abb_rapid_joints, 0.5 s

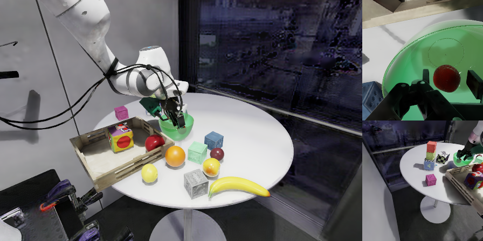R joints 11 25 -8 -121 -7 162 27, 650 24 46, 27 -8 -96, 26 96 -1, 55. Camera 178 -490 459, 60 64 -48, 72 -69 -1
MoveAbsJ [10.6,25.2,-7.8,-120.8,-7.3,161.8,26.8], vmax, fine, tool0;
g_MoveTo 55.0;

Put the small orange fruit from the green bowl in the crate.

MoveAbsJ [9.3,29.6,-6.7,-117.2,-6.5,163.0,25.5], vmax, fine, tool0;
g_MoveTo 55.3;
